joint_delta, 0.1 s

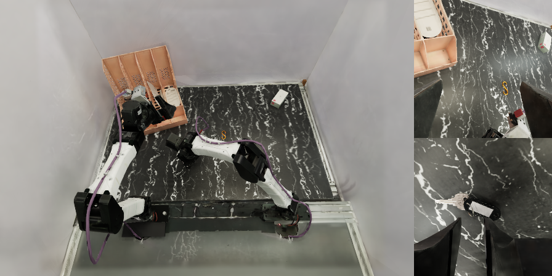R joints 63 133 112 -58 16 101, 240 134 37, 32 3 -95, -60 -77 -23, 27. L joints -6 68 54 -4 14 -28, 378 207 264, 89 -33 -30, -14 -84 52, 91. Camera -172 7 959, 50 3 -86, -1 -100 -3

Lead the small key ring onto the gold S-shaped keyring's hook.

R497509496526505500499
